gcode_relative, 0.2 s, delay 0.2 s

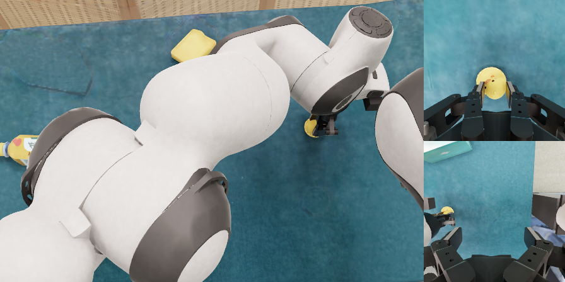R 330 -304 301, -1 -1 -100, -100 0 1, 85. L 512 -262 51, -1 2 -100, -100 0 1, 30. Camera 104 -11 873, 41 -2 -91, -4 -100 0

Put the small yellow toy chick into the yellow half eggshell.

T2 G91 G1 X0.0 Y-0.3 Z-0.4 A0.0 B0.0 C0.0 S0.0
